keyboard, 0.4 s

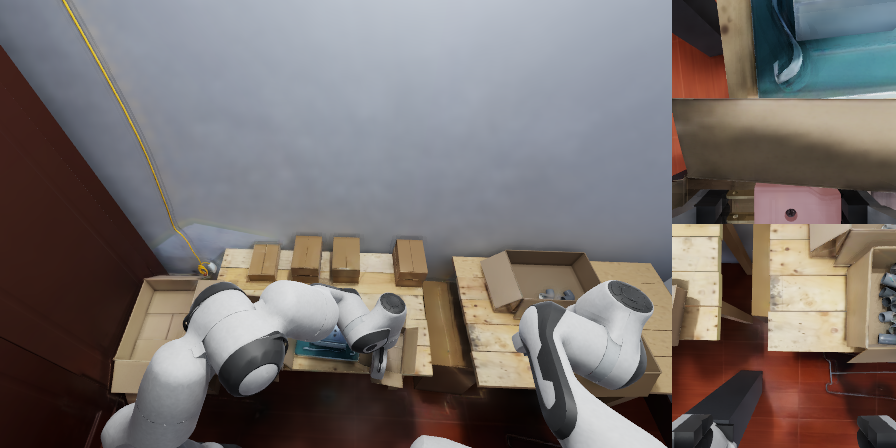R 501 809 274, -2 100 0, 100 2 -3, 78. L 131 1089 366, -6 99 -12, 18 13 97, 58. Camera 1140, 0 77 64, 100 0 0

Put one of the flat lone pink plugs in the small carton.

L> a1 f4 s1 x5
